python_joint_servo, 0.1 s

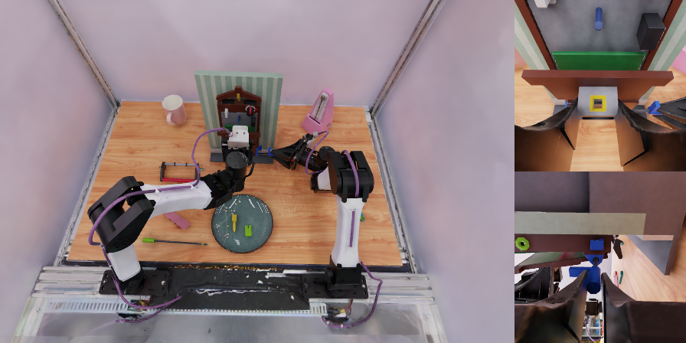R joints 2 136 57 80 -57 93, 445 -126 87, 50 87 0, -1 1 -100, 15. L joints -51 106 63 34 -50 -6, 406 2 193, 99 -1 -11, -2 -100 -1, 40. Camera -120 -49 917, 50 -1 -86, 1 -100 2
right.servo_j([0.042, 2.368, 1.004, 1.405, -1.003, 1.616])
right.gripper.move(0.015)
left.servo_j([-0.893, 1.849, 1.101, 0.596, -0.871, -0.112])
left.gripper.move(0.040)

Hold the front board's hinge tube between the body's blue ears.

right.servo_j([0.073, 2.364, 1.011, 1.394, -0.983, 1.610])
right.gripper.move(0.000)
left.gripper.move(0.000)
